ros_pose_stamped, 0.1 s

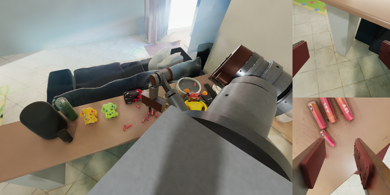R 341 -460 92, -1 0 -100, -99 -13 1, 32. L 546 424 76, 74 0 -68, 1 -100 0, 84. Base. Head -49 52. Camera 41 -49 882, 41 -47 -78, -75 -66 0
right_pose: {position: {x: 0.3414, y: -0.4596, z: 0.0919}, orientation: {x: 0.753, y: -0.658, z: -0.001, w: 0.004}}
right_gripper: {position: 0.0323}
left_pose: {position: {x: 0.5462, y: 0.4239, z: 0.0761}, orientation: {x: -0.915, y: -0.003, z: -0.403, w: 0.002}}
left_gripper: {position: 0.0840}
base: {forward: 0.0000, left: 0.0000, turn_left: 0.000}
head: {pan: -0.850, tilt: 0.900}

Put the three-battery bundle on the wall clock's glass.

right_pose: {position: {x: 0.3657, y: -0.4203, z: 0.0726}, orientation: {x: 0.747, y: -0.665, z: -0.001, w: 0.001}}
right_gripper: {position: 0.0327}
head: {pan: -0.849, tilt: 0.900}
